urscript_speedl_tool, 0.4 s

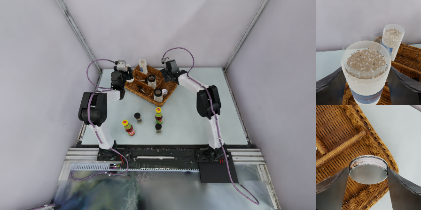R 74 733 675, -16 62 77, 91 -20 35, 58. L -237 658 679, 10 2 100, 100 0 -10, 59. Camera 848, -2 87 50, 100 2 0

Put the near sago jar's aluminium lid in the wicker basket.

speedl(in_tool([-0.010, -0.019, 0.004, 0.04, -0.06, 0.00]), a=5) # right
rq_move(203) # right
speedl(in_tool([-0.017, -0.006, -0.002, 0.01, 0.06, 0.00]), a=5) # left
rq_move(203) # left
